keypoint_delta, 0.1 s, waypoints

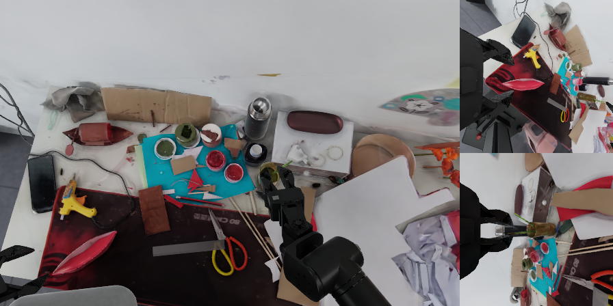R 112 1021 230, -12 67 73, -99 -1 -15, 23. L -496 1089 -2, 49 79 36, 59 0 -80, 71. Camera 1207, 0 96 26, 100 0 0

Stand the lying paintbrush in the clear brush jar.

R499498498505499501496499500 L499500501503501497498501503
